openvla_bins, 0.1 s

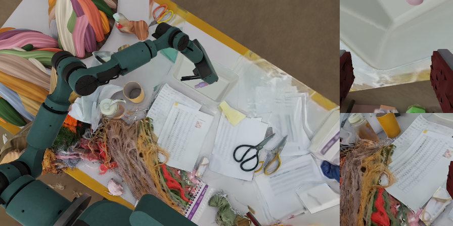R 230 342 617, -55 -71 44, 82 -37 43, 56. L 173 -171 812, 50 13 85, -33 -89 32, 38. Camera 972, 0 -11 -99

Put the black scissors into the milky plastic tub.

133 128 139 118 131 130 164 128 128 128 128 128 128 111
